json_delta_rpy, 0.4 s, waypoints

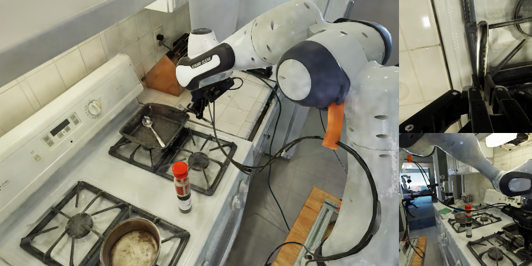R 619 -218 98, 1 2 -100, 0 100 2, 12. Camera 151 396 783, 43 -56 -71, -79 -61 0

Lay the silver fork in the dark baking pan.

{"arm": {"position": {"x": 109.9, "y": 90.8, "z": 8.5}, "rotation": {"roll": -0.8, "pitch": 0.5, "yaw": -20.1}, "grip": 0.00}}
